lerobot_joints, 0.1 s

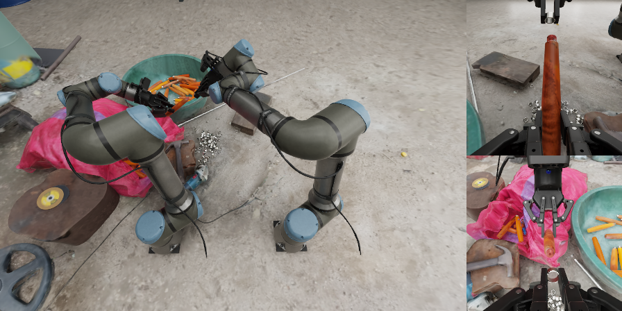R joints -56 -107 -83 -50 127 -46, 566 132 371, 0 74 -67, 100 0 0, 17. L joints -57 -106 -86 -116 45 138, 564 273 285, 0 -84 -54, -100 -1 0, 25. Camera -199 -45 1006, 55 1 -84, -1 -100 -2
{"right_j1.pos": -55.6, "right_j2.pos": -107.1, "right_j3.pos": -83.1, "right_j4.pos": -50.0, "right_j5.pos": 127.3, "right_j6.pos": -46.1, "right_grip.pos": 19, "left_j1.pos": -57.1, "left_j2.pos": -106.5, "left_j3.pos": -85.7, "left_j4.pos": -115.6, "left_j5.pos": 45.3, "left_j6.pos": 137.9, "left_grip.pos": 28}

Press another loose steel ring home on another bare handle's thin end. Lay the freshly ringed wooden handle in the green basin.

{"right_j1.pos": -55.3, "right_j2.pos": -107.4, "right_j3.pos": -83.1, "right_j4.pos": -49.3, "right_j5.pos": 127.5, "right_j6.pos": -45.5, "right_grip.pos": 0, "left_j1.pos": -57.2, "left_j2.pos": -106.5, "left_j3.pos": -85.7, "left_j4.pos": -115.6, "left_j5.pos": 45.4, "left_j6.pos": 137.9, "left_grip.pos": 0}
